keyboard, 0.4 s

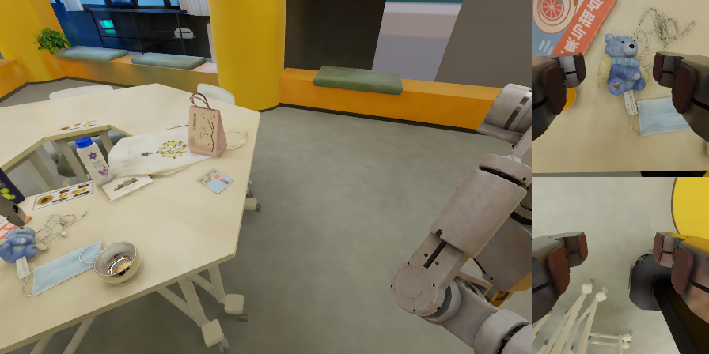R 440 615 301, 0 100 1, 1 1 -100, 101. L -773 554 468, -11 97 23, 91 1 41, 102. Base. Camera 677, -1 63 78, 100 1 0

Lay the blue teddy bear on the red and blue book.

L> a2 f6 w5 q1
